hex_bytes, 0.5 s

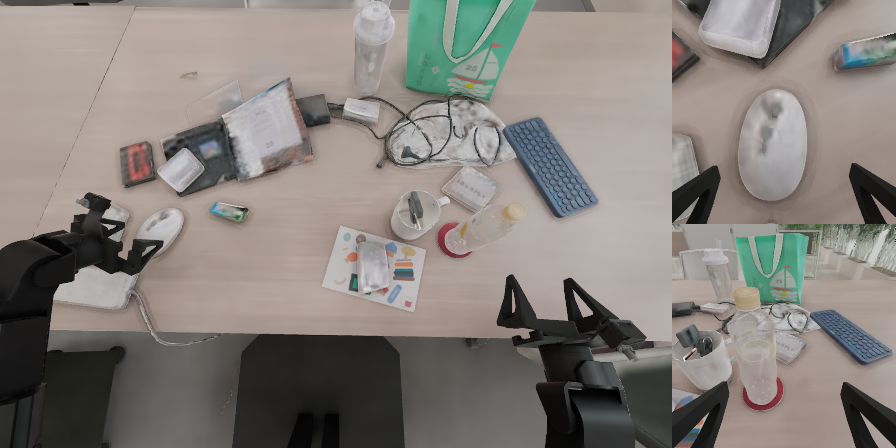R 320 433 31, 6 25 97, 100 0 -6, 88. L -424 545 140, 23 84 48, 91 -1 -41, 99. Camera 625, -1 96 29, 100 1 0

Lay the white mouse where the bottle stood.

7F88078048008008001DC7F77EA80F7FD7F77F6028
